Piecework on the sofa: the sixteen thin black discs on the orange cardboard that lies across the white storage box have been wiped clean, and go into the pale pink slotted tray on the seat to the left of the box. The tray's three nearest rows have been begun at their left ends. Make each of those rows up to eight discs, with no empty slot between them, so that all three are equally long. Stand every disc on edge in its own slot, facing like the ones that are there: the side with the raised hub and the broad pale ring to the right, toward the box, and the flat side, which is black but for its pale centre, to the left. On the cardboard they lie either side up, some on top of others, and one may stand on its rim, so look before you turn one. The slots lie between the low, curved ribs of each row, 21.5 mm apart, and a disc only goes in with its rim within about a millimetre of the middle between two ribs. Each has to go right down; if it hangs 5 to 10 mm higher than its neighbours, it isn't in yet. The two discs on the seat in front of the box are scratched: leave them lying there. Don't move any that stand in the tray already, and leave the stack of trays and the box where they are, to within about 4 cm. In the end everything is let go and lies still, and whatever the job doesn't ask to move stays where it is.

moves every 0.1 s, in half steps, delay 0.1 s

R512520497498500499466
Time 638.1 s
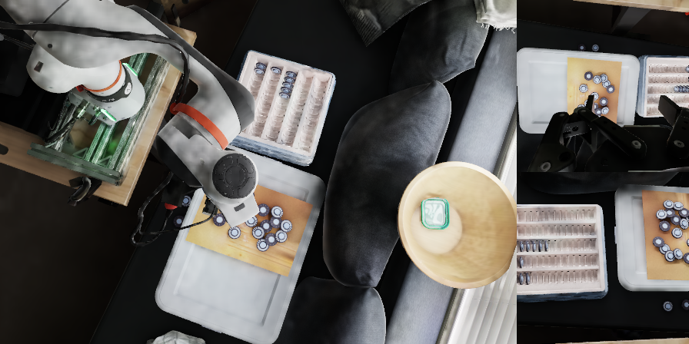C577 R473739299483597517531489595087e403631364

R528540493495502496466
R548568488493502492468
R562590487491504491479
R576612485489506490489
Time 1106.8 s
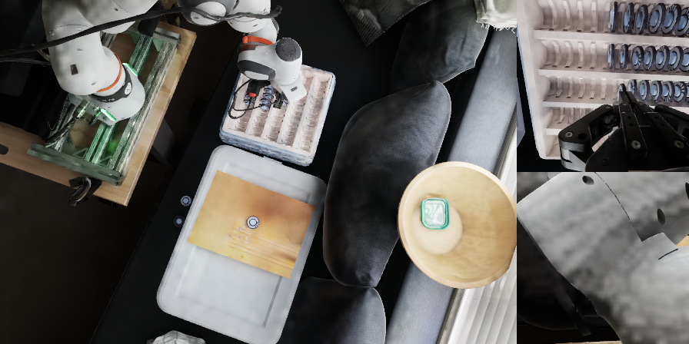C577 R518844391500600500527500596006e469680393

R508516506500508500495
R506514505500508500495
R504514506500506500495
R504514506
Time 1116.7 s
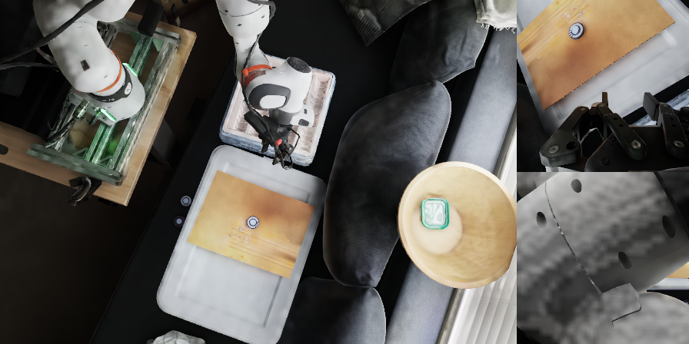C577 R506824332479584450436527572053e464675399

R458502360488442554500
R461520359488448554500
R467542365491454551500
R473558367493460548500
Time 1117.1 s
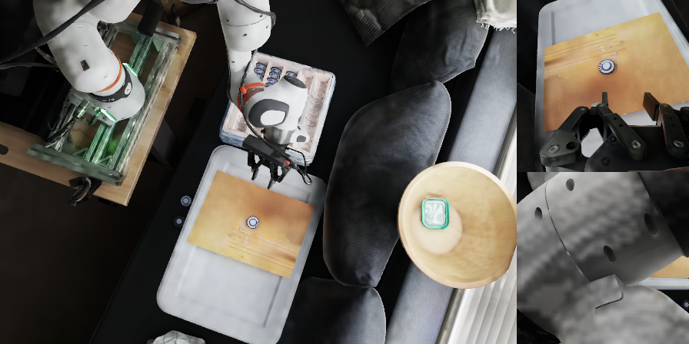C577 R498821308473571435413511548053e468681398

R480566389495468538500
R487568407498474528500
R495562442503482517500e528568465
R500556467506488510500e519550469
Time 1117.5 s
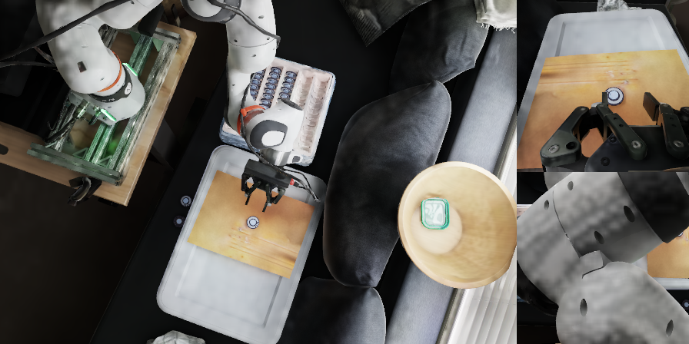C577 R495826294470563428407500538053e472691395

R505542489507492503500
R507534503510494503500
R505528509511496501500
R502526510511496501500
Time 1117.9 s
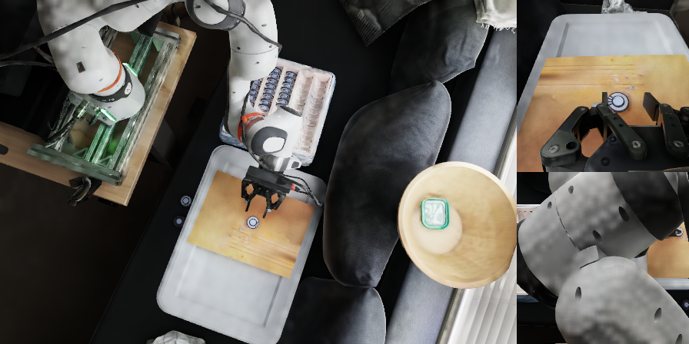C577 R495828290471562427407498536053e474695394

R500526509511496501500
R497528510510496503500
R497526510510498503500
R497526510510498503500
R497526507510498503500
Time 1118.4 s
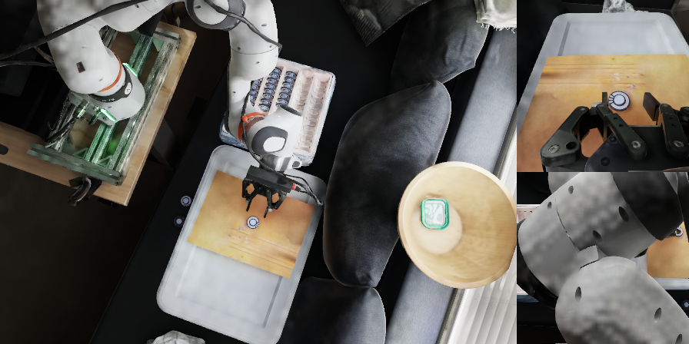C577 R496829291471562427406498535053e474695393

R496520503508500502500
R498514499
R500506500
hold
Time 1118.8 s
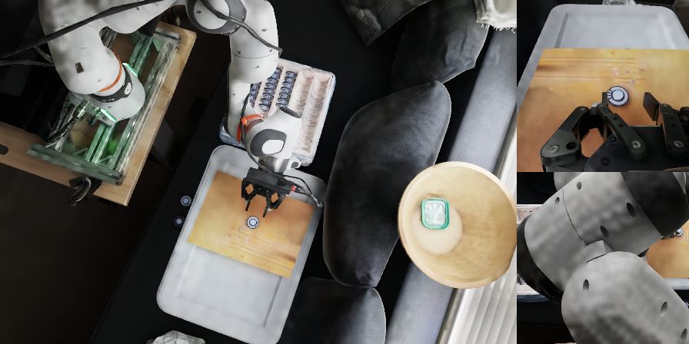C577 R495831291471564429406495534053e474696392

hold
hold
hold
hold
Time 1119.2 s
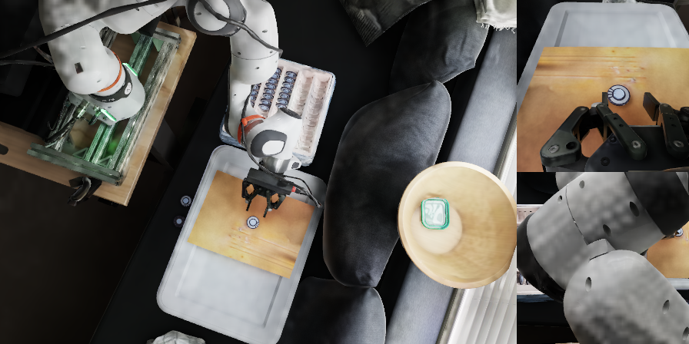C577 R495832292471565430406496534053e474696391

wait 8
R496498498
R496498498
R496498498
R493506486498500499507
R491516473500500500507
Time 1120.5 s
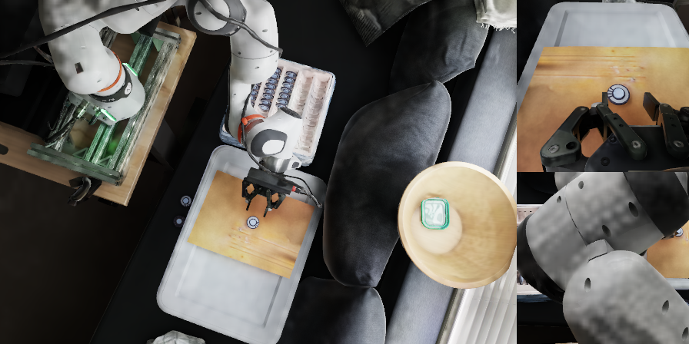C577 R495832292471565430406495534054e474696391

R487530458500500500505
R488542446
R495550446
R502552450
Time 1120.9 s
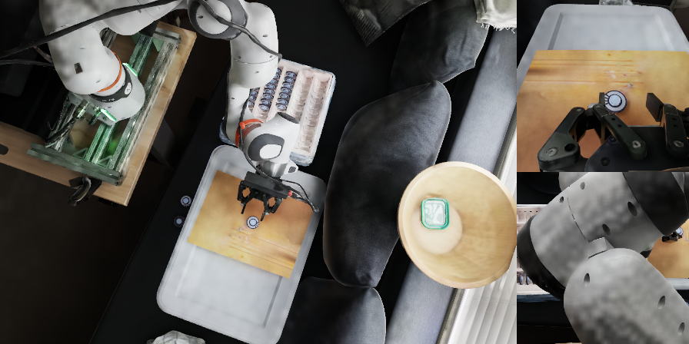C577 R491835287469563429407494536060e475700389

R510550465502496496500
R516548481502496496500
R520542492503496495500
R519538498503498495500
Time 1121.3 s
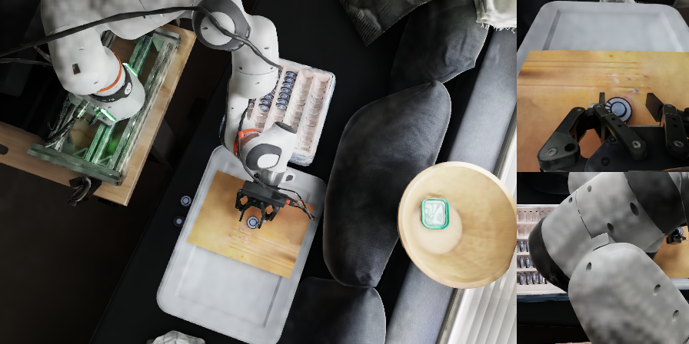C577 R491839283469563429407494535060e476704387

R516530499503498495500
R513524500504500495500
R512520499504500495500
R511518501504500495500
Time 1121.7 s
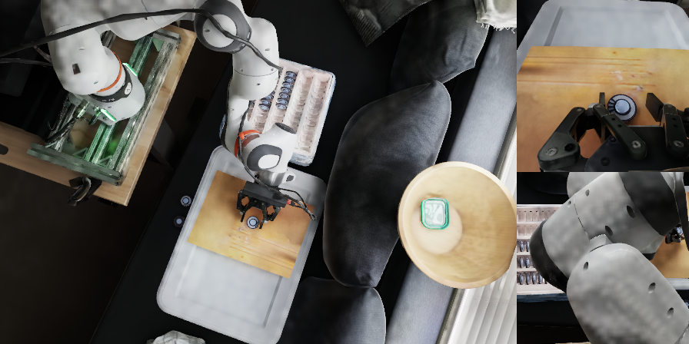C577 R491841283470563428406494534060e477707387

R509518500504500495500
R507516499504500495500
R504512497502502496460
R504508497502502496460
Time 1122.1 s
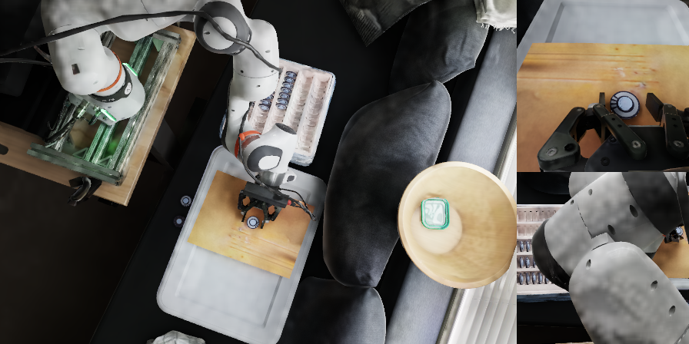C577 R492842283471564429406495534059e477707386

R503504499501500498460
R496504503501500498460
R496504503501500498460
R496504503501500498460
